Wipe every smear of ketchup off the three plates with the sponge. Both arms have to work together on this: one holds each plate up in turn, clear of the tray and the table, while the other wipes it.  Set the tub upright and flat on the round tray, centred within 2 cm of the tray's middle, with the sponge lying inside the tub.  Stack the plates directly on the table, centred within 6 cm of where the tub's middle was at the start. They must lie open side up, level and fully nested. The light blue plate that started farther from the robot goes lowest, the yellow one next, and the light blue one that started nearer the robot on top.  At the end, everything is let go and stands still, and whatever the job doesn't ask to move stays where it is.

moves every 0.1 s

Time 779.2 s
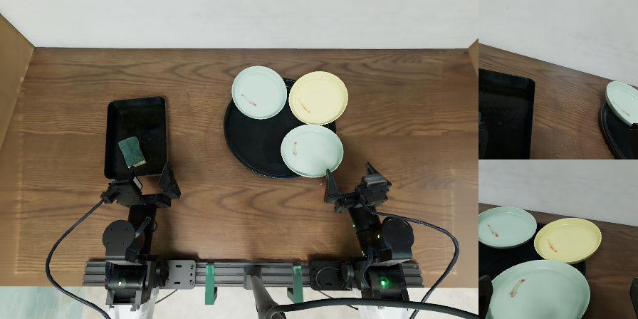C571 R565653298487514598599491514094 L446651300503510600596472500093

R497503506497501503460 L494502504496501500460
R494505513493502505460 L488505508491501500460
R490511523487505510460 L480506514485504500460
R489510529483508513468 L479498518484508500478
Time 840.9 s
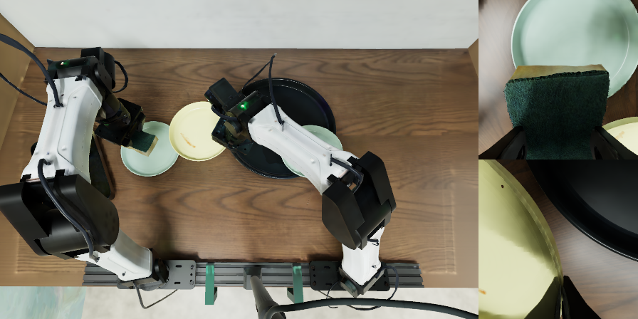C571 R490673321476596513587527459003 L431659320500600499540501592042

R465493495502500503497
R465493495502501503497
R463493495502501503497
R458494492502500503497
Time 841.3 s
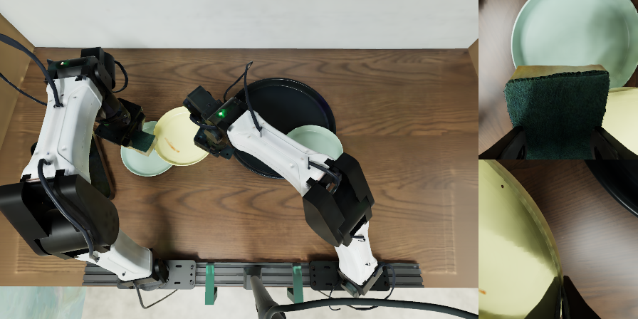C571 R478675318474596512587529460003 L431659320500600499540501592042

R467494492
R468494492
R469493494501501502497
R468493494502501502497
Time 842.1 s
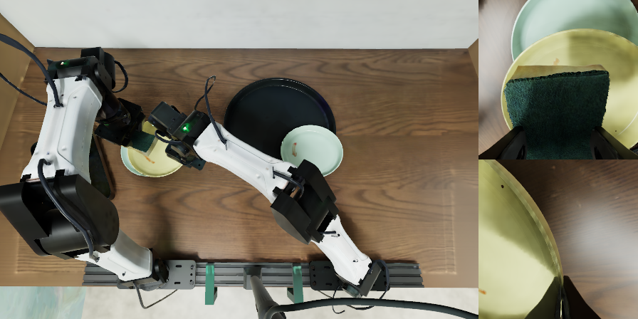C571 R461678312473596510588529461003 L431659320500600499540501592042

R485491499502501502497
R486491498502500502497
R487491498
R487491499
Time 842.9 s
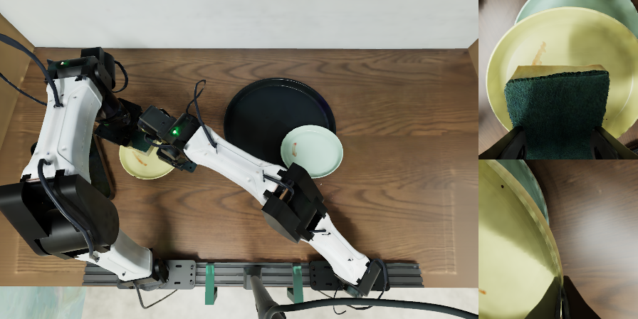C571 R456679310472596509587529461003 L431659320500600499540501592042

R496490502503500501497
R496490501
R496490502503500501497
R495490502503500502497
R495490501503500502497
R496490501
R496490501
R496490501
R496490501
R496490501
R496490501
R496490501
R496490501
R497491501
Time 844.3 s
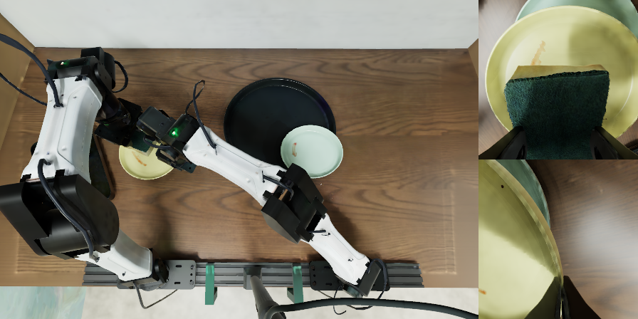C571 R456679310472596510587529461003 L431659320500600499540501592042

R497491502
R498491502
R498491502
R498491502
R498491502
R498491502
R498491502
R498491502
R498491501
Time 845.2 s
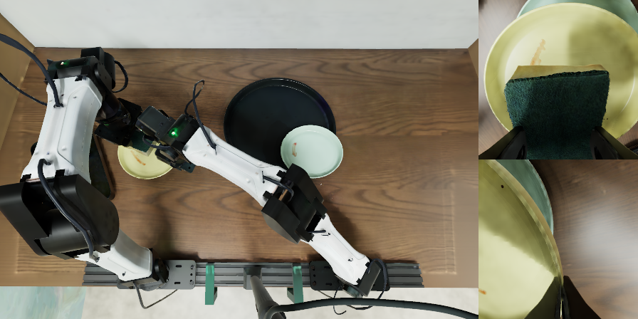C571 R455678311472595511587530462003 L431659320500600499540501592042

R499493501
R499494500
R499494500
R500494500 L500511496500500499490
R500495500 L499522493499500498490
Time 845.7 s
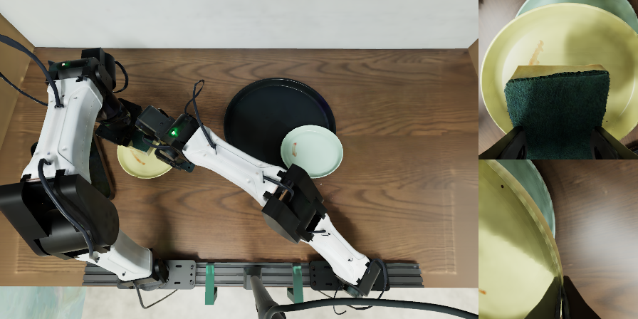C571 R455678311472595511587530462003 L431661320500600500540500592042

R500495500 L499534486498500497490
R500495500 L500537484498500496490
R500495500 L499531484499500496490
R500495500 L498524487499500497490
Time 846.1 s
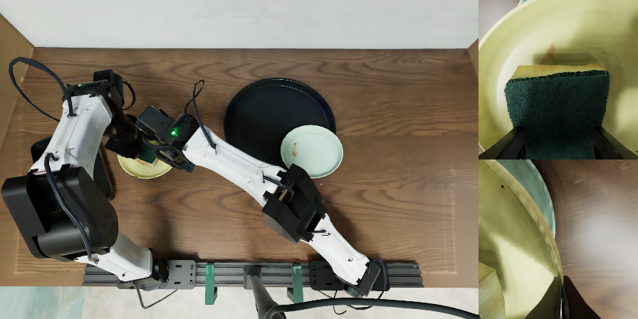C571 R455678311472595511587530462003 L431673316502600497540502592042

R500495500 L499519489
R500495500 L499519490
R500495500 L497514496
R498495499 L494512502
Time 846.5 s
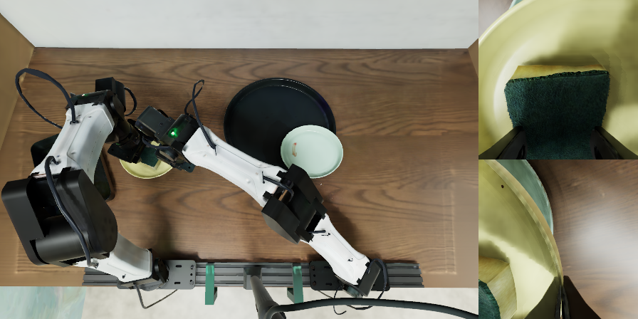C571 R456678311473595512587530462003 L432676315503600500540499592042

R499495500 L493510508497500499490
R499495500 L492510514497500499490
R498495499 L493509518
R497495498 L495509520
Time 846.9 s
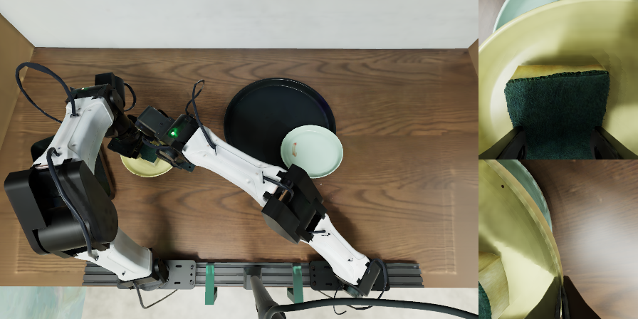C571 R456678312474596514587529460003 L431676319503600499540499591042

R496495496498498502497 L495510508
R496495496497498503497 L495510497
R496495496497497503497 L496510488
R495495496498497503497 L497510482
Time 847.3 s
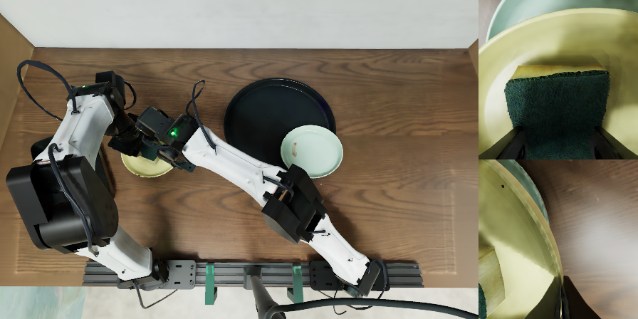C571 R457678311475596513587528460003 L431677320503600500540499591042

R495494497498498503497 L499508478
R495494499499498503497 L501507476
R491498503500501503497 L500494486496500499490
R487502507500503504497 L498481499497500499490
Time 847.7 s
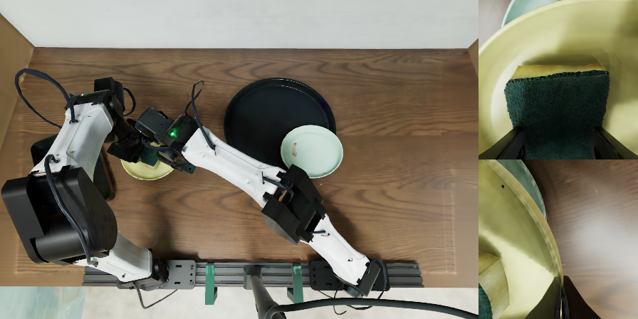C571 R456678310474596511588528461003 L431676315503600499540499592042

R486503508500504504497 L496477507
R486515507499506503497 L494475518501500501490
R488528505498506500497 L494478520
R491538502496506498497 L494482521
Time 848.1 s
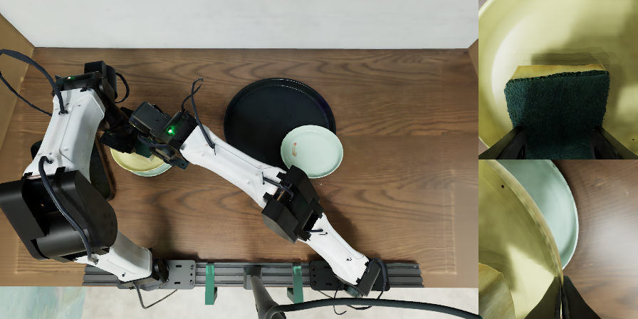C571 R451675313468593515583536458003 L431666319503600500540498592042

R494540500495506496497 L494487518499500502490
R495535500496505497497 L495492514
R497529500497504497497 L495494511
R498527499498503497497 L495496510
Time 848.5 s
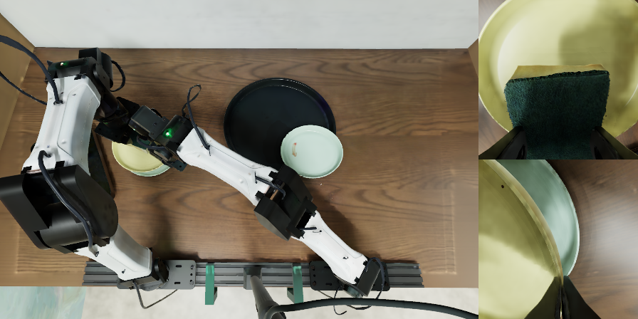C571 R449679314469594515581535453003 L430662323503600501540498592042

R499527499498503497497 L495496510
R500529499498502496497 L496497510499499502490
R502532499497502495497 L496497509
R502534499497502495497 L496497508
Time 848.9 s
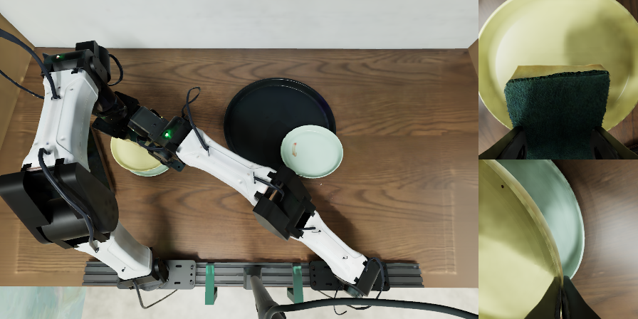C571 R448680314468593515580535451003 L429659325502600501540498592042

R502532499498502496497 L497498508
R502528499498502496497 L497501507
R505527498498501495497 L498503505
R507528496497501494497 L498504504
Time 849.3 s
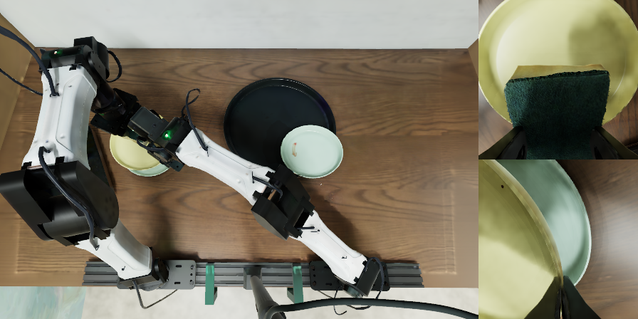C571 R447681315466593516579537451003 L429658326502600502540498592042

R507528496497501494497 L498504503
R507528496497500494497 L498504503
R507528496497500493497 L498504503
R507528496497500493497 L498504503
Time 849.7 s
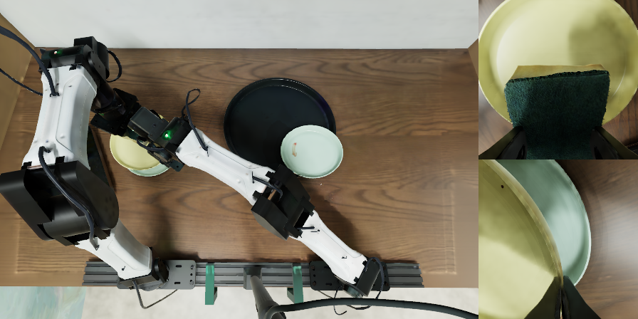C571 R447681315467593516579537450003 L429658326502600502540498592042

R506528496497500494497 L498504503
R505526497498500494497 L498504503
R505526497498500494497 L498504503
R505526497498500495497 L499504503
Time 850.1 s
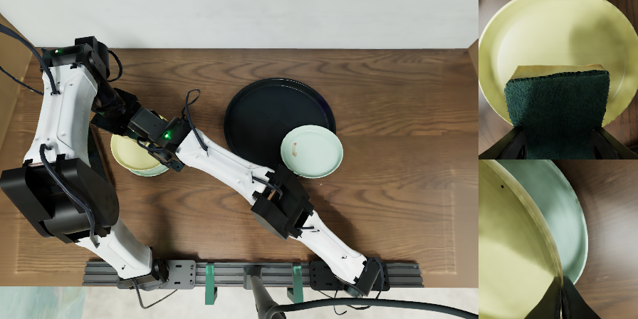C571 R447681315467593516579536450003 L429659327501600500540499592042

R505526497498500495497 L499502502
R506526497498500494497
R506527497497500494497
R506527497497500494497
R506526497497500494497
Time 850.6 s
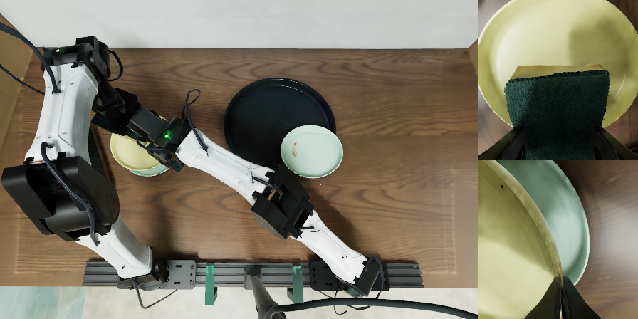C571 R447681315467593516579537450003 L428659327501600500539500592042

R506526497498500494497
R505526497498500495497
R505526497498500495497
R506526497497500494497
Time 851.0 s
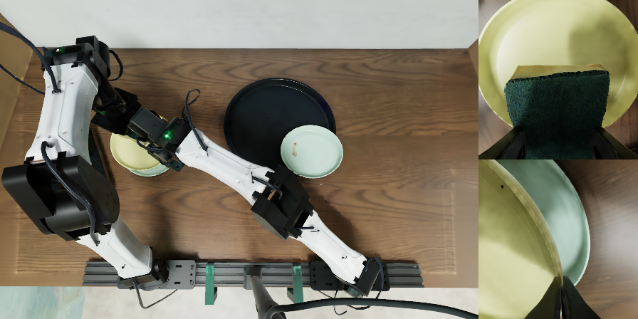C571 R447681315467593516579537450003 L428659327501600500539500592042

R507527496497500494497
R506526497497500494497
R506526497497500494497
R505526497498500495497
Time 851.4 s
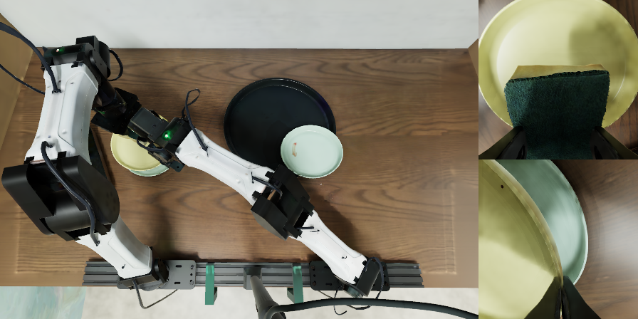C571 R447681315467593516579536450003 L428659327501600500539500592042

R505526497498500495497
R506526497498500494497
R506526496497500494497
R506526496497500494497
R508533496496500492497
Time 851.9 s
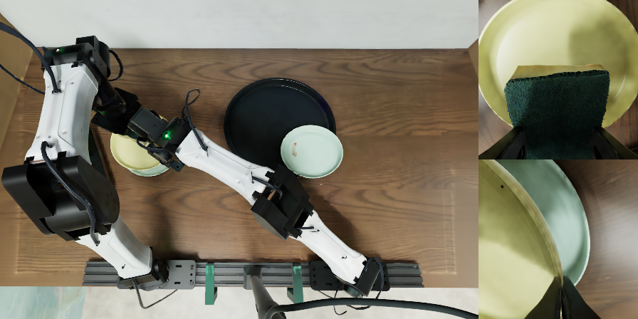C571 R447681315467593516579536450003 L428659327501600500539500592042

R509539496496500491497
R508542497496500490497
R508538497496500491497
R507534498497500493497
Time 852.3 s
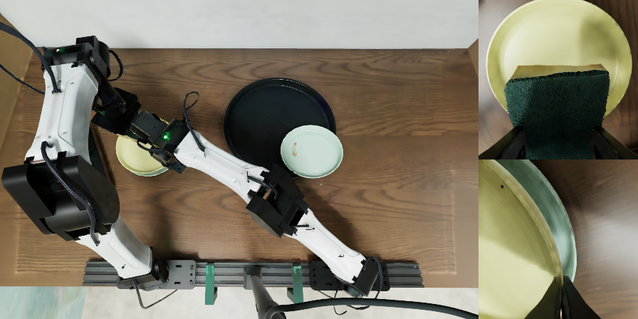C571 R448687314471595514580532449003 L428659327501600500539500592042

R506530498498500494497
R506530498498500494497
R506533498498500494497
R506536498498500495497
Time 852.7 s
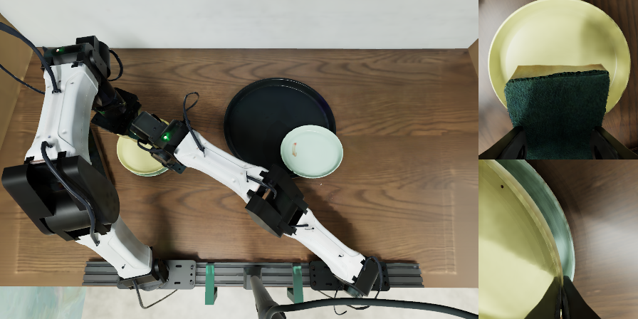C571 R448687315471595514580532449003 L428659327501600500539500592042

R506537497498500495497
R510537495497500493497
R511533494497500492497
R509531495497500493497
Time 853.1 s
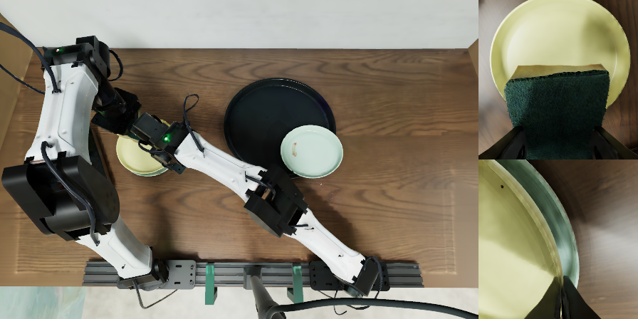C571 R448689315470594515580533449003 L428659327501600500539500592042

R509530495497500493497
R509530495497500493497
R509530495497500493497
R509530495497500493497
R509530495497500493497
R508527495497500494497
R507520496498500495497
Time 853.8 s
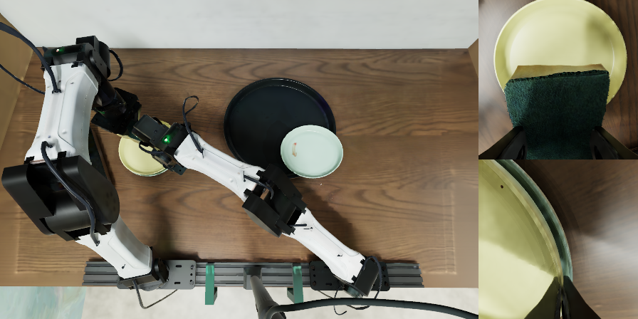C571 R448691315472595514580531449003 L428659327501600500539500592042

R507520496498500496497
R504514498498500497497
R502509499499500498497
R502509499499500498519
R502509499499500498519
R502510499499500498514
R503511499
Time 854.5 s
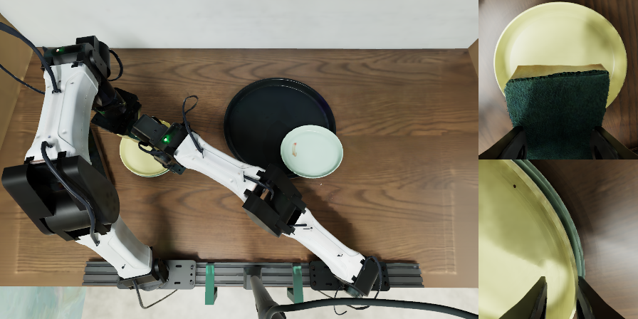C571 R448691315472595515580532449021 L428659327501600500539500592042

R503511499
R503511498
R507498497
R511485495
R515467492
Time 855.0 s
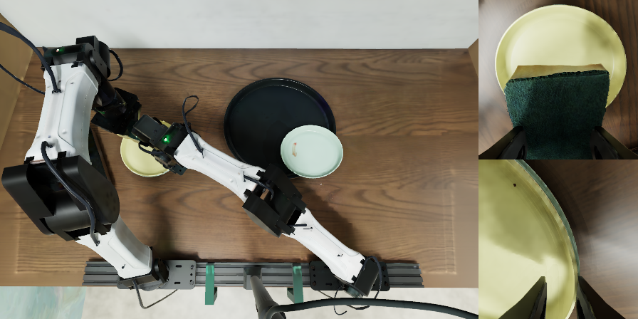C571 R450691314475596513581528449021 L428659327501600500539500592042

R518449491
R527436495502505502509
R539430498503510503509
R547444500503513502500
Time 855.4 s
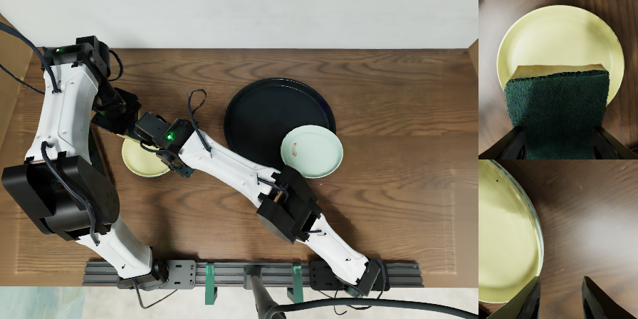C571 R457681309479597511581524447029 L428659327501600500539500592042

R549462503503513501500
R551478508502513500500
R540485509501511500500
R539484507502510501500
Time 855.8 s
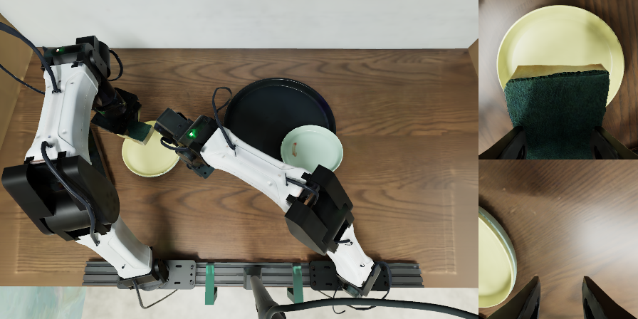C571 R472675308483598513575521437029 L428659327501600500539500592042

R540481504503510502500
R547478502503511501500
R537477505503510502500
R537480504503510502500
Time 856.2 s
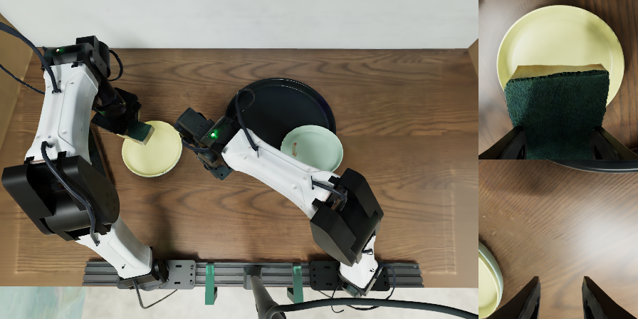C571 R484673307486598515570520432029 L428659327501600500539500592042

R541484502503510501500
R548486499502512500500
R538484502503510502500
R537484502503510502500
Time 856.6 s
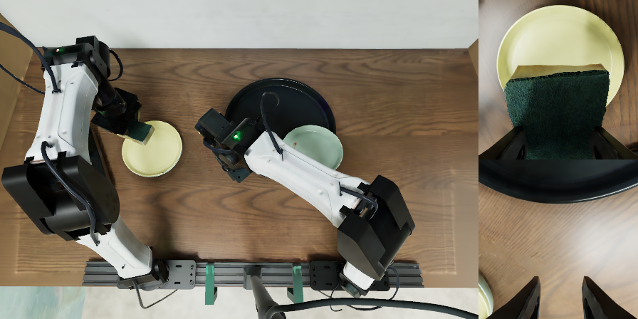C571 R496672305489598515564519426029 L428659327501600500539500592042

R541486500503510501500
R548488498502511500500
R538488500503510501500
R537488499503510501500
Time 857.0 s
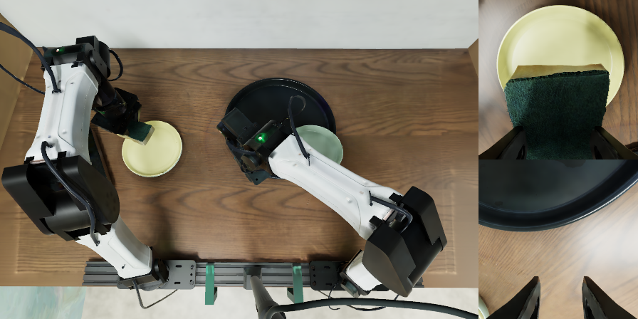C571 R508670304492598516558518420029 L428659327501600500539500592042

R541490497503510500500
R548490496502511500500
R538489499503509500500
R538490497503509500500
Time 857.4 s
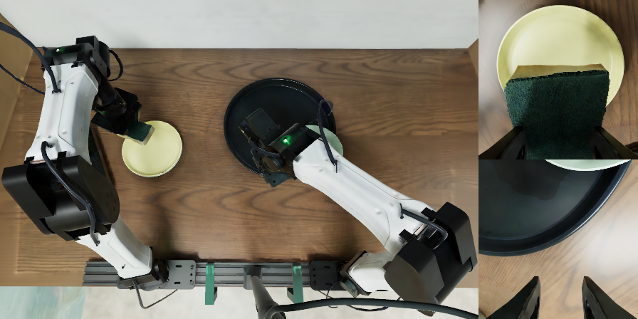C571 R519669303495598518551518416029 L428659327501600500539500592042

R542493494502509499500
R550493493501511498500
R539492495502508499500
R539494494501508499500
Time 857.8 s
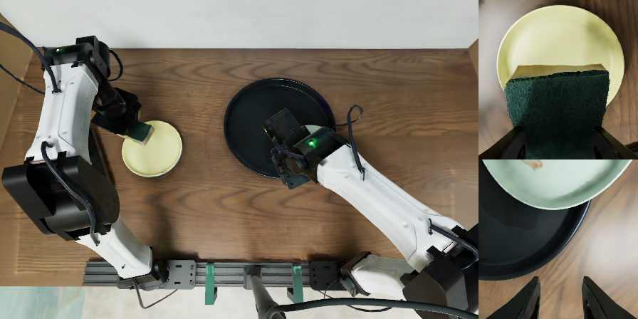C571 R531667301498598519542518411029 L428659327501600500539500592042

R543495492501508498500
R550495491500509498500
R538495493501506498500
R536500493501506498500
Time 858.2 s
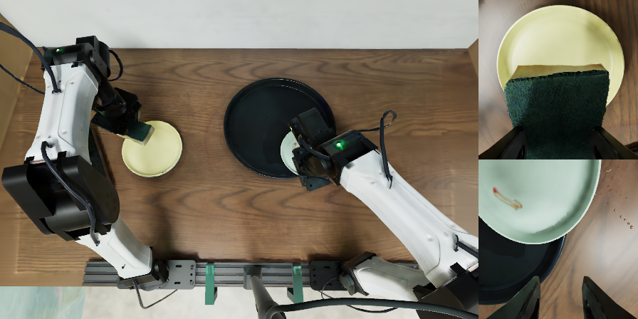C571 R542666300501598518534517408029 L428659327501600500539500592042

R536506493501507498500
R538507493501508498500
R532505495501506498500
R524502498502504498500
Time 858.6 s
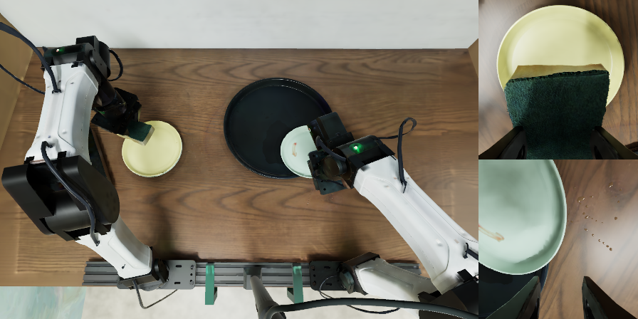C571 R553669297505599516526514405029 L428659327501600500539500592042

R517505499502503499500
R512508500502503499500
R510509499502503499500
R509508499502503499500
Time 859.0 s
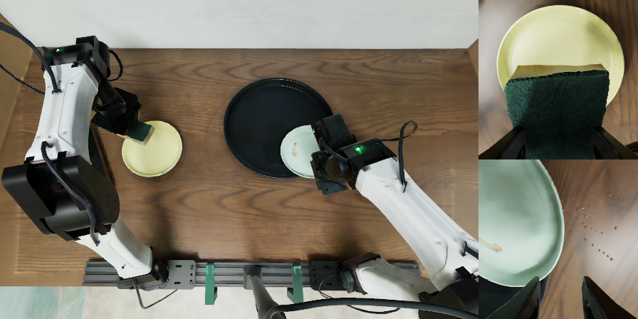C571 R554672298506598517525515404029 L428659327501600500539500592042

R509509499501504499500
R510509500501504499500
R510510499500505499500
R509509498500504499500
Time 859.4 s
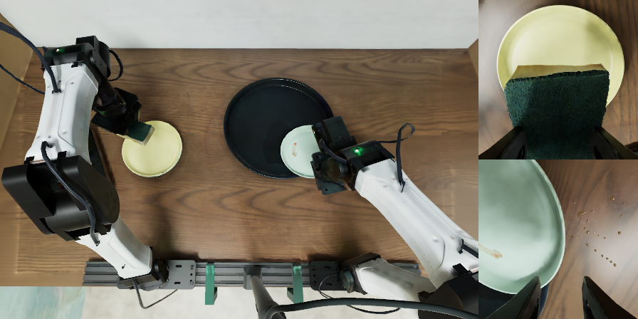C571 R555673298507598518524516404029 L428659327501600500539500592042

R508507498499504499500
R507505498500503499500
R507504498500503499500
R507503498
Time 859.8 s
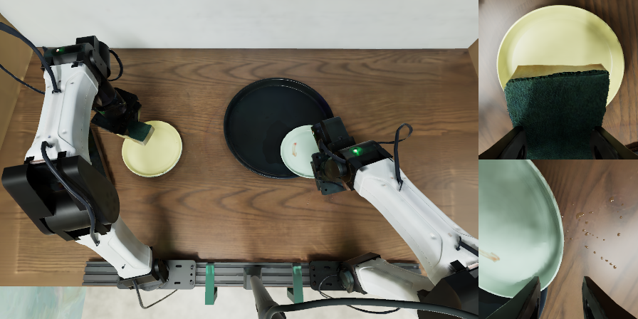C571 R555675298507598517523515404029 L428659327501600500539500592042

R507503498
R507503498
R507503498
R506503498
R507503498
R505502498
R505501499
R504501499
R504501499
R504501499
R504501499
R504501499
R504501499
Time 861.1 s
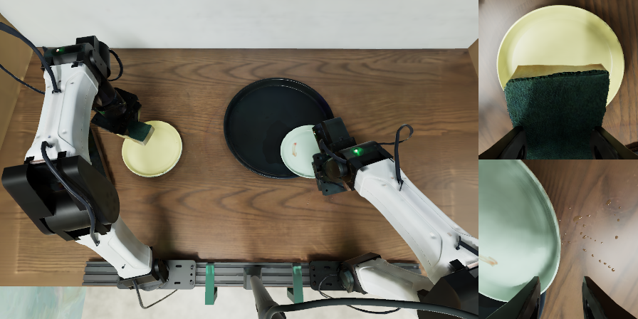C571 R557675298508598517522515403029 L428659327501600500539500592042

R503501499
hold
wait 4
R500498500
R500498500
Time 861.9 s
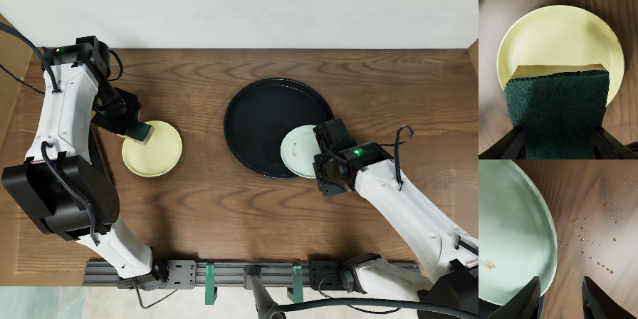C571 R557676298508598516521514403029 L428659327501600500539500592042

hold
hold
hold
R501507503501500503500
R501513505501501504500
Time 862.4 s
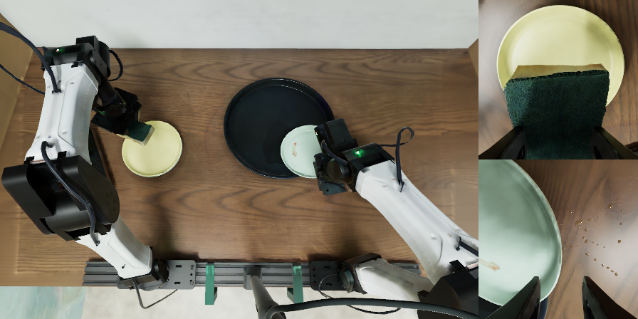C571 R557676298508598518520516403029 L428659327501600500539500592042

R501517503499500505500
R498517501497498504500
R496517500496497504500
R496517499496497503500
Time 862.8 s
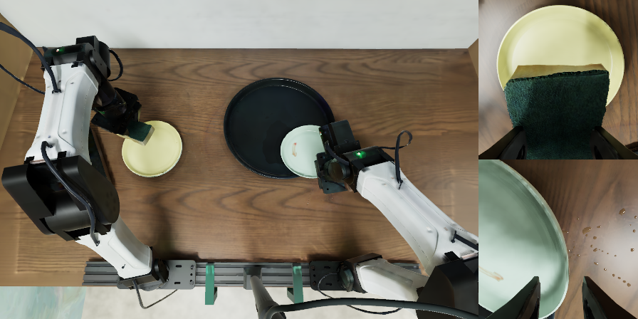C571 R559680301505598521517520403029 L428659327501600500539500592042

R496514498496497502500
R496513497496497502500
R496513498496497502500
R497514498496497502500
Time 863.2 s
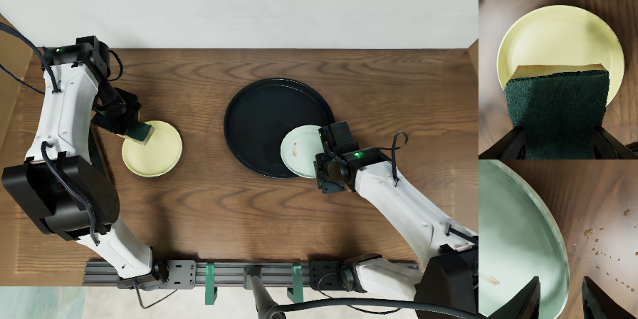C571 R559683301504598520517519403029 L428659327501600500539500592042

R497513498496497501500
R497511497496497501500
R497508497497497501500
R497507497497497501500
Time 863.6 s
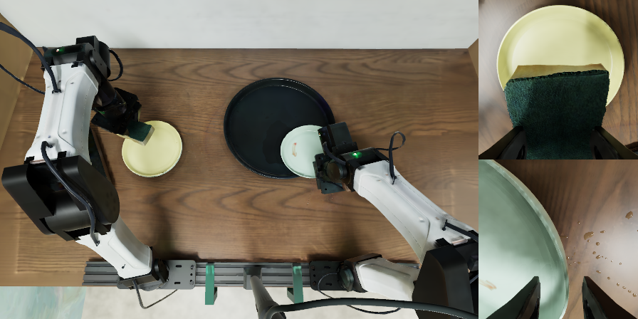C571 R559684301504598520517519403029 L428659327501600500539500592042

R497506497497498501500
R497505497497498501500
R497505497497498501500
R497505497497498501500
R497505497497498501500
R497505497497498501500
R497505498497498501500
R497504498
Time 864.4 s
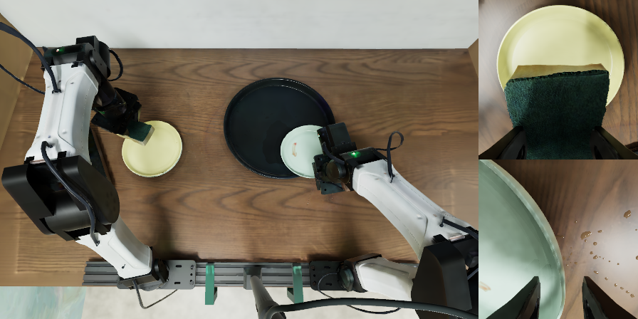C571 R558685301504598518518517403029 L428659327501600500539500592042

R498501499
hold
hold
R499500500500499500470
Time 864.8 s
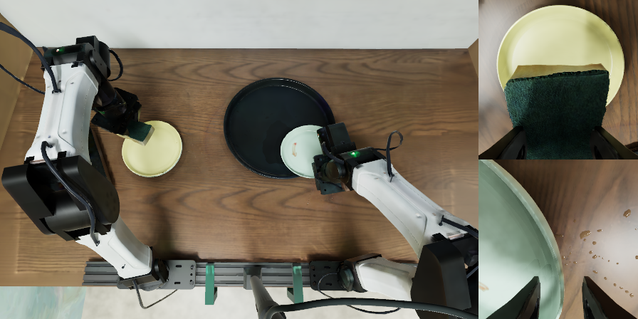C571 R558686300503598517518517403020 L428659327501600500539500592042

R499500500500499500470
R499500500500499500490
hold
hold
